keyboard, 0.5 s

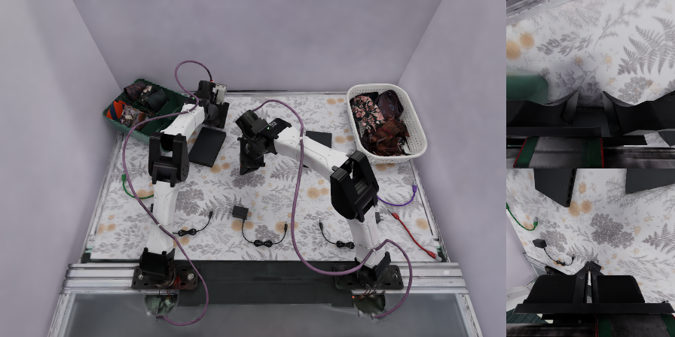R -52 839 504, -41 89 22, 91 39 13, 0. L -168 932 782, 14 81 58, 96 3 -27, 53. Camera 950, -2 85 52, 100 2 0

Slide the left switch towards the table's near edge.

R> a59 f23 w7 i2 q3 j1 L> a8 f9 s19 k2 q1 j1 x1
